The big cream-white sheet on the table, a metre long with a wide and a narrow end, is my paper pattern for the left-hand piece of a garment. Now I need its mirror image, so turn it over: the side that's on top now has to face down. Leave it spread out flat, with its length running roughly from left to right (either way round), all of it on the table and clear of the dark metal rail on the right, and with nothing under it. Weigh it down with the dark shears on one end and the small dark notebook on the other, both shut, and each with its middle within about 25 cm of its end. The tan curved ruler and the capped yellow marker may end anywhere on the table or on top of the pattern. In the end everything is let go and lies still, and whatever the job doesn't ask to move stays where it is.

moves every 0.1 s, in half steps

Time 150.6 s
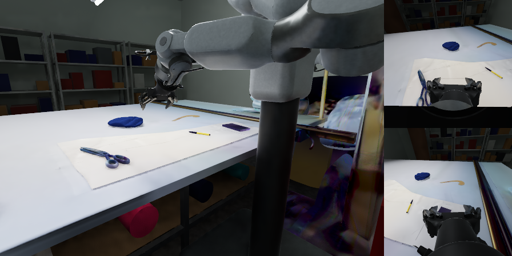C515 R583528547430555546553497585090e699465444 L465532435464559573589497546089e560488328

R488506495495496496460 L493506499497498497469
R478512489490492494460 L484512497492494493469
R451516480485484490460 L476516497491492492477
R435524474481480486479 L473518497491492492494e423466464
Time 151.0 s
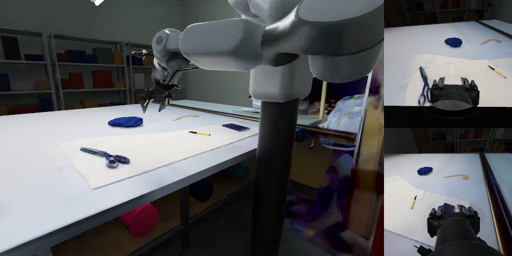C515 R578533544432564535548503588046e700467456 L461534435464563568586495550059e553489327

R416526469479476484490e514498680 L467524495491490489500e383418437
R413526469479474484500e502484704 L471536488485490487500
R418534463477470480500 L467540487482490487500
R421532468478472483500 L462540488482488484500e366420483
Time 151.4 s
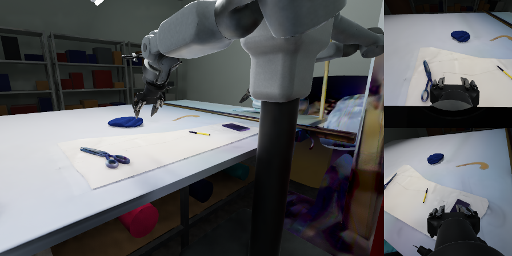C515 R563539535436576512535515592041e698464492 L454540434464572559581492558059e529474319

R426528472480472483500 L455544484480486483500e358420498
R433530473482474481500e404376719 L449546482479486484500
R439528478482474481500e368328711 L441546480478482483500
R452534479483472477500 L438548483476480479500e366442547
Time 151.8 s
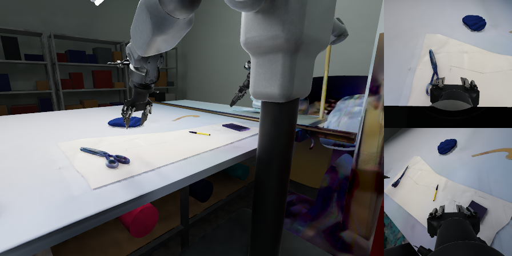C515 R549544529443581490523528593041e679444530 L445549431469584544572490569059e502461323

R452540476490480475500 L428552482475480480500e359434563
R446542471494486476500e304390605 L421558478475480480500
R434548458503496473500e293428581 L418564476475480480500
R424552460512504471500 L412564476475478480500
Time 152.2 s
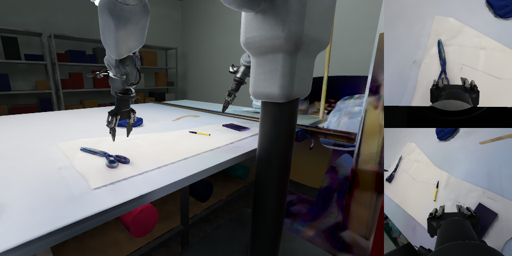C515 R539551526455588486525528593041e648424550 L433559430478593528562491578059e478449336

R412552439514506469500 L426560475473478482500
R408554435514508469500 L440556474473480482500
R401554431514504472500 L465546480482488487500
R399556433513504477500 L475532486490494496500
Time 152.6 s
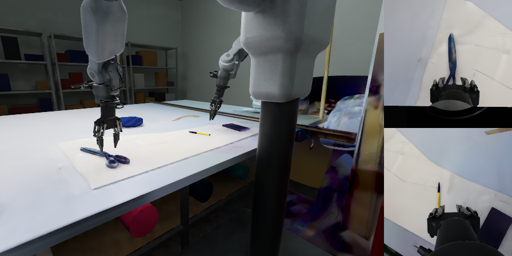C515 R520563516476597499539511591041e601426553 L421570427488599510550497587059e459435362

R410556442513506479500e335564464 L492518491
R424556450510506480500e370580460 L498506499e492482525
R452548461505504486500 Le493478523
R471538475502502494500
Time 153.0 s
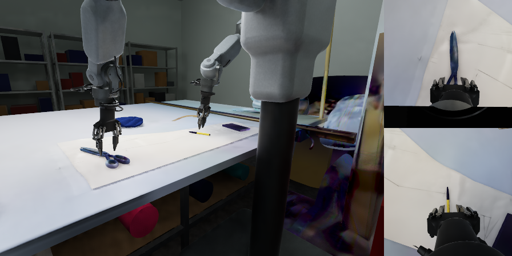C515 R508572510487599506544500590041e579437547 L421571426488599509549498587059e457433366

R491522489e493542499
R500508494e506532505
R501502496
hold
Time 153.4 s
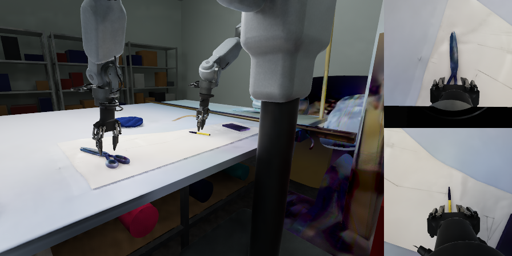C515 R507575508488599507544499590041e578442547 L421571426488599509549498587059e457433367

hold
hold
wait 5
R498504499 L500504500
R498510499500498497500 L501510498
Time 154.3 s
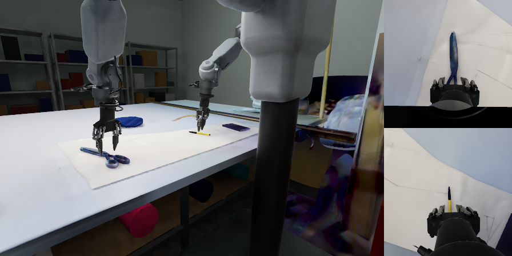C515 R508575508488599507544499590041e578443547 L421571426488599510549498587059e457433367

R497514500e510536504 L503516497
R496516499e514544505 L504518495
R498518493497500500500 L503518497e492490527
R500516497 L503518497501500498500e491488529
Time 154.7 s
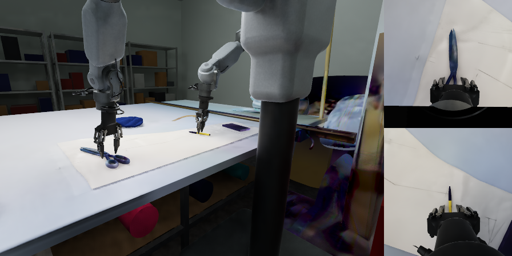C515 R507578508489599506543499590041e579448548 L422575427488599510549497587059e456433370

R497512500 L500514494
R500510500e504518501 L498510493
R500510497e504518501 L500510497
R500510497 L503510497
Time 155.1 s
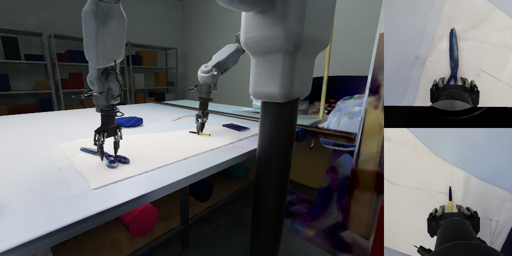C515 R507580508489599506542499591041e580451548 L421576426488599510549497587059e455432373

R500508500 L501508498
R500506500 L500504497
R500504500 L500500497
R500502500 L500494497
R500500500 L501494498
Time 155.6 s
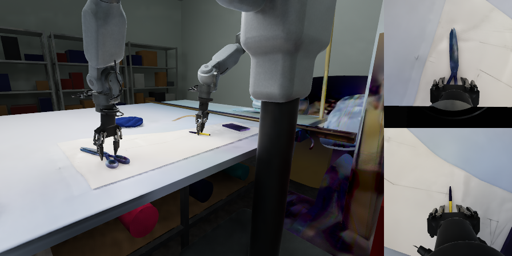C515 R507580508489599506542499591041e580451548 L421576426488599510549497587059e455432373

L501500498
R500500500500498500460 L503506497500500500460
R500502500500498500460 L501510496500500500460
R500502500500500500470 L501508496500500500460
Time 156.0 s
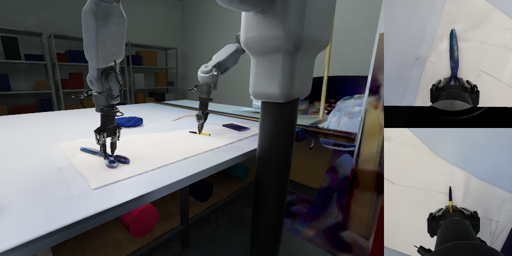C515 R507580508489599506542499591010e580451548 L421576426488599510549497587033e455432373

R499500502500500500490e506512502 L504504498498500499468
R500500500500500500491e506512502 L504504498498500499468e498496509
R500502500500500500491 L504504498500500500468
R500500500500500500491 L500500500
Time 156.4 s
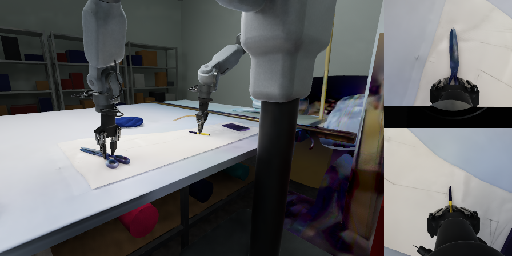C515 R507580508489599506542499591009e580452548 L421576426488599510549497587033e455432374

hold
L501498498
hold
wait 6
R500480500500502500491 L501480498
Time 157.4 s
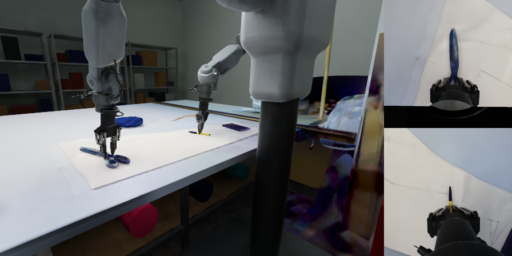C515 R507580508489599506542499591009e581452548 L421576426488599510549497587033e456431372

R500462500500506500491 L501462498500502500490
R524440515500512500491 L482442481500506500490
R549428532500516503491e577476533 L468430461500508500490e525466450
R586450557500518503491e616486541 L444452427502506501490e525472453
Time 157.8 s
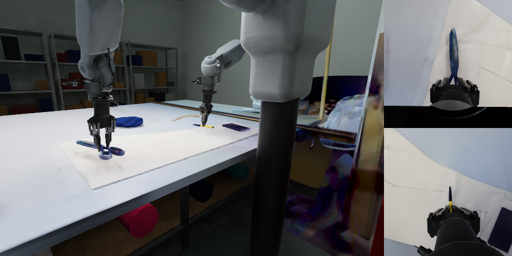C515 R514569512489599507549499587009e590448552 L418565420490599510554497584033e460428364

R608478568499520502491 L430478404500508503490
R624496577498520499491 L420496382497506503490
R624498577500520500491 L422496383500504503490
R625498576500520500491 L418494388500504503490e495486514
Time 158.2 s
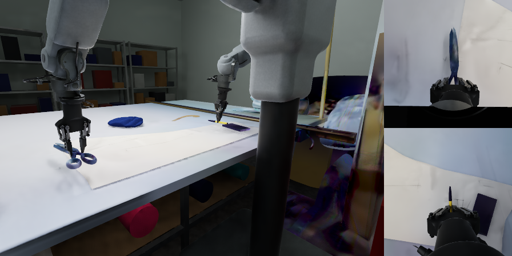C515 R533568525490599508558499581009e613445557 L407564401490599511559497581033e463428356

R625498573500520500491 L418494385500504503490e484484536
R625498573500520500491 L417498379495508503490
R627500574498520499491 L420506376496506502490
R627500574500522500491 L434526405497504503490
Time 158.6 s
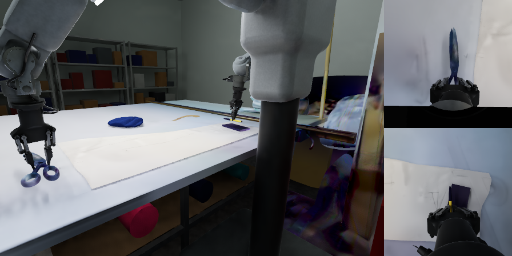C515 R557568539491599509567499574009e641443554 L394565379492599513563495578033e460429362

R624498574500522500491 L443540429498502506490
R625498570500522500491 L472546465e477550544
R622498576500522500491 L483542483e483542541
R624502574500522500491 L490530496
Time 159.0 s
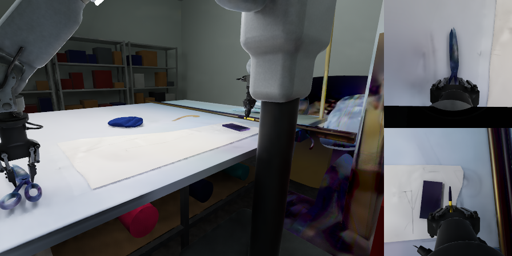C515 R584568555493599510576499565009e669443541 L388575370490599512563497577033e456439370

R622504576502522501491 L493520496
R600524559500520503491 L494508498499502502522
R579544546500518500491 L495502503500502500522
R547552523498508499491 L493500505500500500519
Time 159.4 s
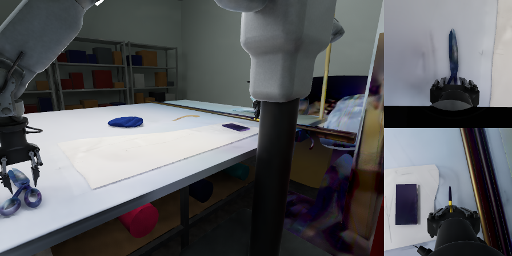C515 R601573566493599511583499556009e680444531 L387576370490599512564497577051e455441371

R522552509 L497500500500500500505
R506538500
R501526498
R498514499500500500522
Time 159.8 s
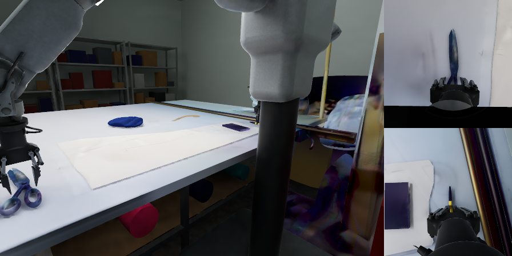C515 R603580567494599511583499555010e678444533 L387576370490599512564497577054e455441372

R500506500500500500522
R498502499500500500518
R497500500500500500506
hold
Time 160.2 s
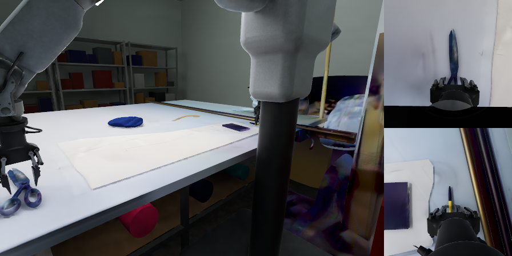C515 R603581567494599511583499555030e678444533 L387576370490599512564497577054e455441372

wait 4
R500482500 L500484500499508502500
R502466501 L500466500496516502500
R477444490 L498448520495530503500
R456432480503500503500 L501442538493540505500
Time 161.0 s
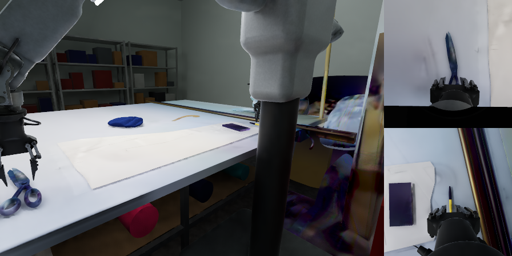C515 R602574565495599511584498555030e678444533 L387569370490599509575502566054e456435372

R415454460502496504540 L504462583490548505491
R392482445500496503540 L505484619490552505491
R380500434500494500540 L512496635489556504493
R379506428500492500530 L510500628489554504500
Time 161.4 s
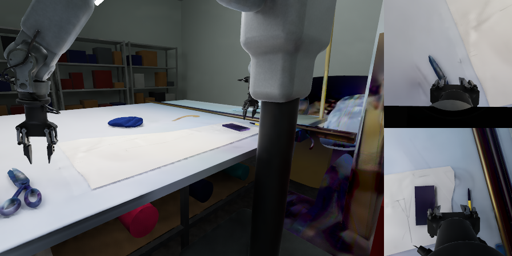C515 R582570556493599512584499554075e667443542 L387565391488599505594509533045e454426383

R392516435500492500519 L511504630489554504500e492488570
R406524441500492500509 L512506625488556505500e493494568
R442532460498494499500 L512506628488554505500
R469536478 L510504631489554504500
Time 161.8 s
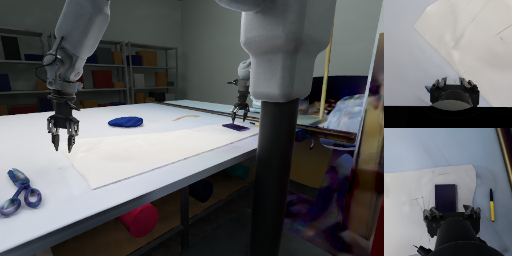C515 R567574547493599512583499556088e649444551 L388566416486599500599514493045e453425399

R491524492 L508504627489556504500
R498508496 L508504621488554505500
L505502624486554507500
L504500629489554506500e512514577
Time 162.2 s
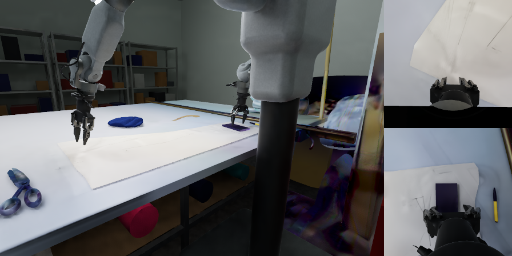C515 R566576546493599511582499557088e646445552 L389566437482598498590515458045e454425417

L504502626489554506500e514520571
L504502626489554506500
L507502629488556505500
L503500627488554505500
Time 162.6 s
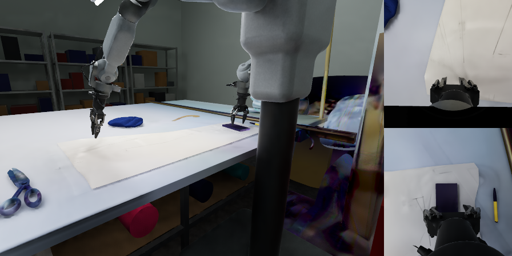C515 R566576546493599511582499557088e646445552 L390567465477597497562512422045e459431434

L501502629489552506500
L500504630491550508500
L500514609490546505500e524556548
L497522582490542505500e518558531
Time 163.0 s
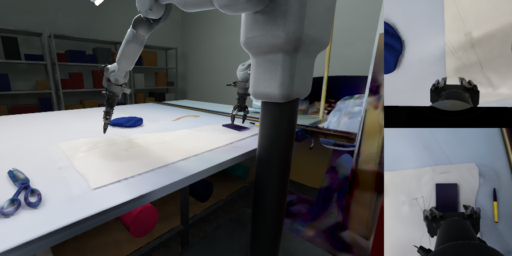C515 R566576546493599511582499557088e646445552 L390569488473596498530506405045e465440447

L496530547496522505500
L500532530500508503500
L499520513
L498506506
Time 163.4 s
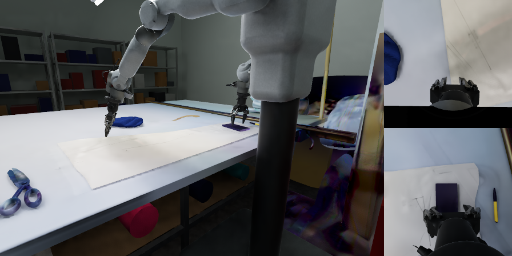C515 R566576546493599511582499557088e646445552 L390574492471596498523505403045e467448449

L499498507
L500498506
L502500504
L502500504
L503500503
hold
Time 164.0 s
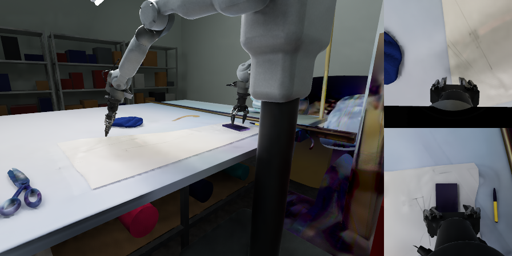C515 R566576546493599511582499557088e646445552 L390574492471596499523506403045e467448449

hold
hold
hold
R486502495
R474504490
